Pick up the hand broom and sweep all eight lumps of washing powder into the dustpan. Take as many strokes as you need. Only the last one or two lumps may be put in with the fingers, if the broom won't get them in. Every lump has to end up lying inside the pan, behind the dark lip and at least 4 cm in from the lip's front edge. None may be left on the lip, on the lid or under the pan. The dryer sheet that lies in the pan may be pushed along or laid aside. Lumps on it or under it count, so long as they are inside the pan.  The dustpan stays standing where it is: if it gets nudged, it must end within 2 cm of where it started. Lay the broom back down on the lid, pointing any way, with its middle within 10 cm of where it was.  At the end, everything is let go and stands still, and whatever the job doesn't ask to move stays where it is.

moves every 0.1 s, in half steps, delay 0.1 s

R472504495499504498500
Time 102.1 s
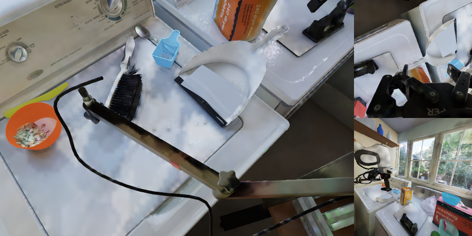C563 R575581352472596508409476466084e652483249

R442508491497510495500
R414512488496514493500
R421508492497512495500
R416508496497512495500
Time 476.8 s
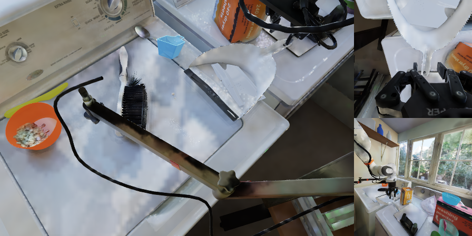C563 R567610364514598510439500580047e629480286

R494556522505496495500
R497546526
R499548525
R500550525
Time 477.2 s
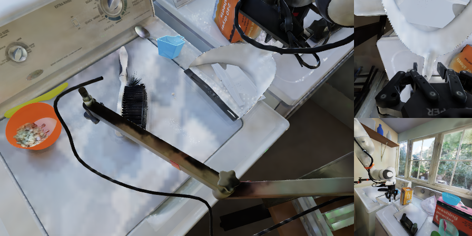C563 R567617364517598513439501579047e625481291

R499546521
R499544519
R499540519
R499536519
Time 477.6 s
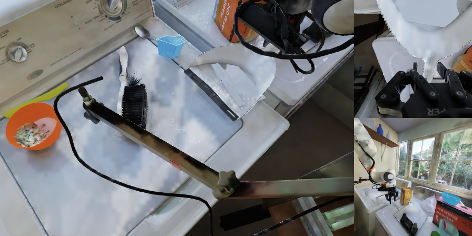C563 R568622365517598513439501579047e623483294

R499534519
R498528517
R498528517
R498528517
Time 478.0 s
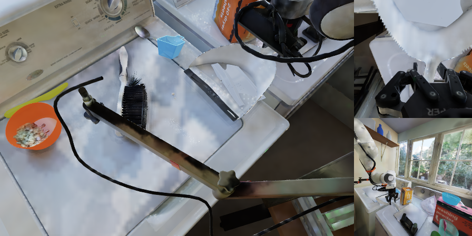C563 R569625366517598513439501579047e622483297

R498528517
R498526517
R498522515
R498518515
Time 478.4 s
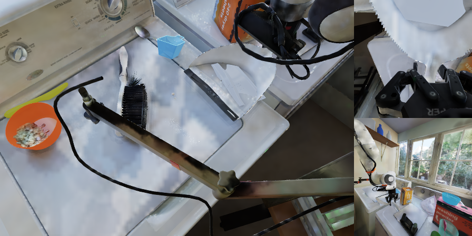C563 R569627366517598513439501579047e621484298

R496514516
R496514516
R496512516
R495512514
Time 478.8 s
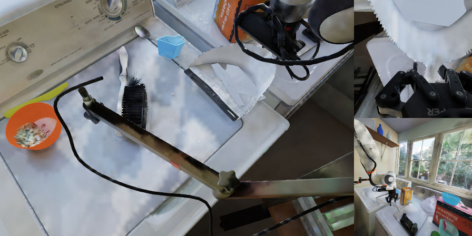C563 R569628366517598513439500579047e621484298

R495510512
R496506507
R495502503
hold
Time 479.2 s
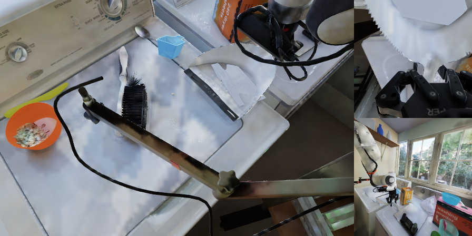C563 R569629368517598514438500578047e620485300

hold
R499496498
R501496496
R501498496
R501498496
R501498496
R501498498
R503498497
R503498497
R503498497
R503498497
R503498497
R503498497
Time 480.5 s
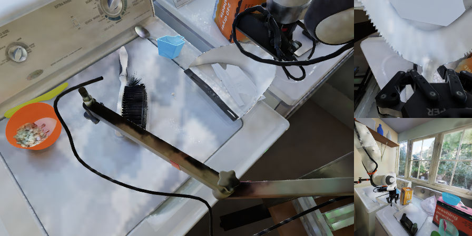C563 R568629368517598514438500578047e619485300

R503498497
R503498497500500500460
R504498499500500500460
R502496499500500500460
R502496499500500500465
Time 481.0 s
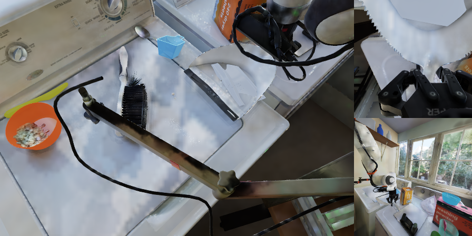C563 R568629368517598514438500578030e619485300

R502496499500500500474
R502498499500500500474
R501498502500500500474
hold
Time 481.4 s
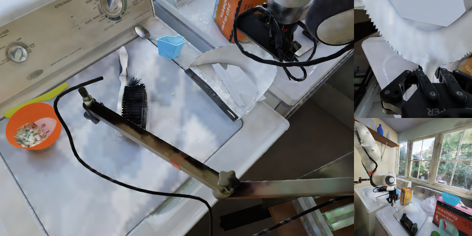C563 R569629368517597514438500578026e619485300

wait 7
R498488501505500495490
R496476501510500489490
R492466502515498486490
R486460502516498483490
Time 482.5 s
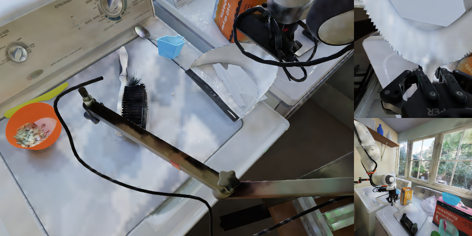C563 R569628368520597516437500578026e620485299

R478462504516498483490
R472466505515496486490
R471474506511496489490
R472484505510498491490
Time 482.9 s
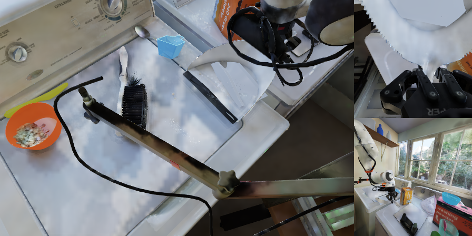C563 R566622367527593523436499577026e619484296

R475488507508498492490
R481494507507498494490
R479498506505498495490
R477502506505498495490
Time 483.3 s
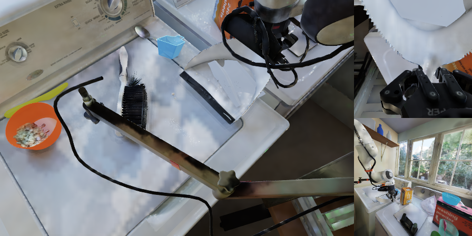C563 R564620368530592527435499576026e619484295

R476504504505498495490
R478506504504500493490
R480508503506500492490
R483512505504500493490
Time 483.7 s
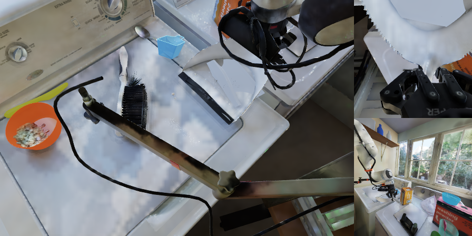C563 R563618368532590529434499575026e618484295

R485514504
R485514506
R487514506
R487514506
